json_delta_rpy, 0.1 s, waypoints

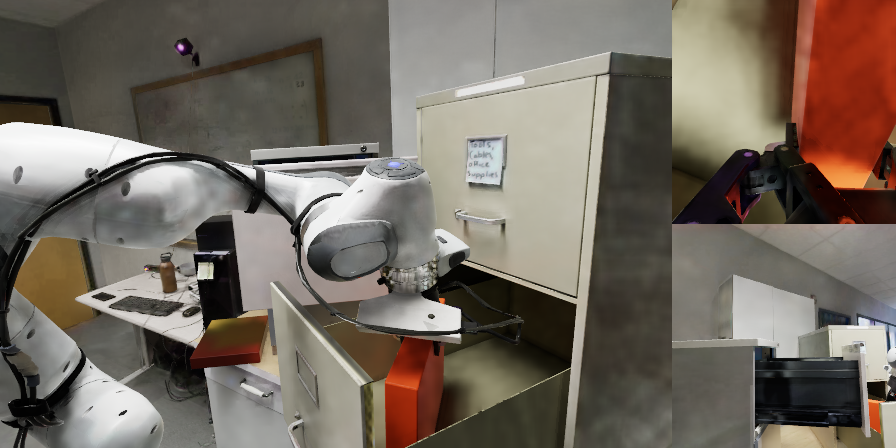R 367 -371 332, 40 6 -92, -19 98 -2, 47. Camera -173 -577 675, 81 55 -21, 55 -83 -6

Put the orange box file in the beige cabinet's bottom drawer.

{"arm": {"position": {"x": -4.8, "y": 7.7, "z": -3.0}, "rotation": {"roll": 1.1, "pitch": 0.6, "yaw": 0.8}, "grip": 0.09}}
